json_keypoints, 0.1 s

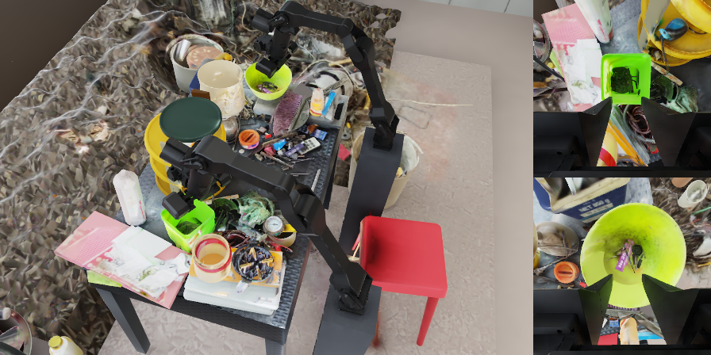R 425 -373 169, 19 -3 -98, -25 -97 -2, 42. L 463 245 191, 28 -4 -96, -43 -90 -9, 43. Camera 79 850 1157, 18 -60 -78, -96 -29 0
{"right": {"points": [402.2, -369.5, 287.0, 432.9, -342.7, 169.9, 417.1, -402.8, 168.5]}, "left": {"points": [429.3, 249.8, 305.8, 449.9, 217.4, 187.9, 476.8, 273.6, 193.7]}}

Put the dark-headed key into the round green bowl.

{"right": {"points": [362.4, -352.2, 317.2, 399.7, -325.3, 202.0, 383.8, -385.9, 199.8]}, "left": {"points": [428.6, 250.6, 307.8, 448.9, 217.1, 190.1, 475.9, 273.8, 195.5]}}
